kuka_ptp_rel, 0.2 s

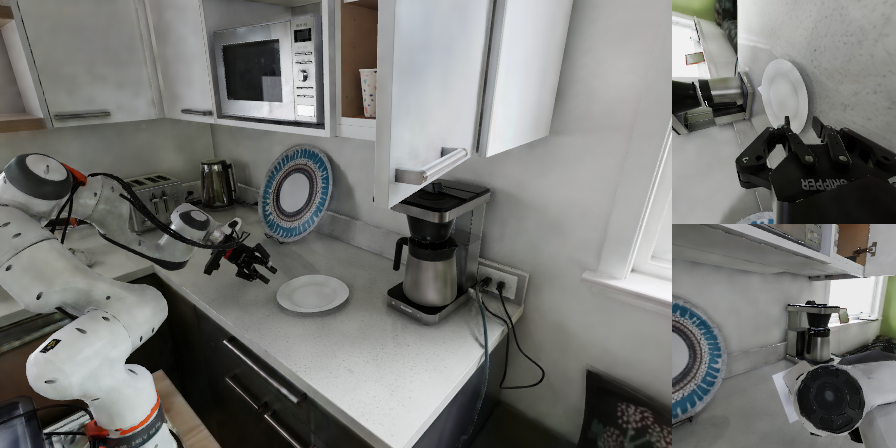R joints -60 -45 100 -133 -14 136 15, 482 205 63, 48 -67 -58, -33 47 -82, 40. Camera -80 -705 643, 64 68 -36, 72 -69 -2

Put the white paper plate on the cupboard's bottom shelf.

PTP_REL {A1 -0.09, A2 -0.37, A3 0.15, A4 0.11, A5 0.07, A6 -0.03, A7 0.09}
GRIP(39.6)
